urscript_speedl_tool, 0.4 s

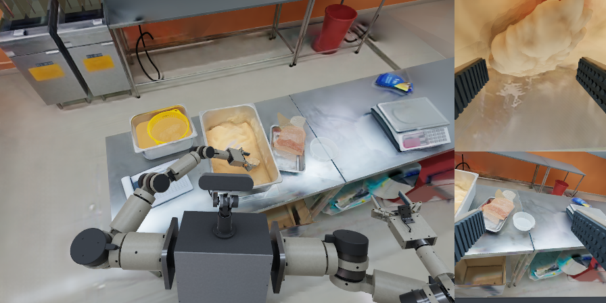R 533 747 338, 2 36 93, 96 -26 8, 76. L 157 1134 704, 71 65 27, -36 1 93, 75. Camera 1189, 2 83 56, 100 -2 0

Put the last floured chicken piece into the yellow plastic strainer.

speedl(in_tool([0.000, 0.000, 0.000, 0.00, 0.00, 0.00]), a=5) # right
rq_move(0) # right
speedl(in_tool([-0.001, -0.006, 0.009, 0.00, 0.00, 0.00]), a=5) # left
rq_move(2) # left
